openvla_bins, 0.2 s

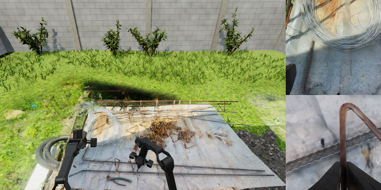R -29 564 1211, -25 93 25, -90 -32 28, 3. L -420 347 1160, -2 13 99, 100 -1 2, 86. Camera 1193, 0 -84 -54

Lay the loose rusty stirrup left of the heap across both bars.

128 145 140 128 128 128 0 128 128 128 128 128 128 255
